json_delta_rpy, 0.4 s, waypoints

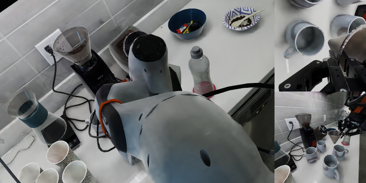R 443 305 195, 26 36 -90, 53 72 44, 14. Camera -1 -1 846, 54 39 -75, 23 -92 -31

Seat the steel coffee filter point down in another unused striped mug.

{"arm": {"position": {"x": -31.7, "y": -33.6, "z": -13.7}, "rotation": {"roll": 1.7, "pitch": -0.9, "yaw": -10.1}, "grip": 0.00}}
